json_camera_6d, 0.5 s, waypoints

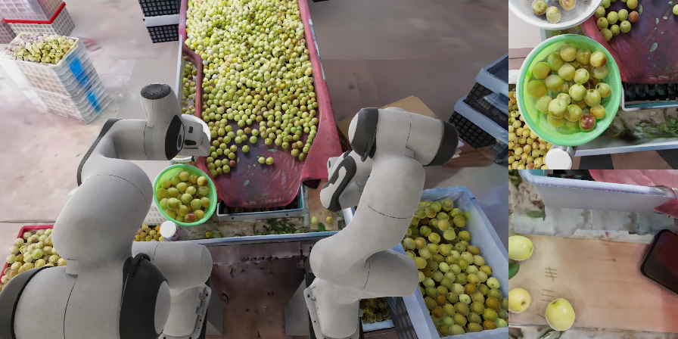R 324 85 1252, -2 43 90, -5 -90 43, 53. L -233 -37 936, -2 51 86, 100 3 1, 78. Camera 1242, 2 -54 -84
{"right": {"position": [0.324, 0.085, 1.252], "rotation": [-0.999, 0.033, -0.036, -0.045, -0.903, 0.428], "gripper": 0.053}, "left": {"position": [-0.233, -0.037, 0.936], "rotation": [0.020, -0.858, 0.514, 1.000, 0.029, 0.010], "gripper": 0.078}}

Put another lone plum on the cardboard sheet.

{"right": {"position": [0.216, 0.004, 1.313], "rotation": [-0.999, 0.032, -0.036, -0.045, -0.877, 0.478], "gripper": 0.054}, "left": {"position": [-0.233, -0.037, 0.936], "rotation": [0.020, -0.858, 0.514, 1.000, 0.029, 0.010], "gripper": 0.078}}
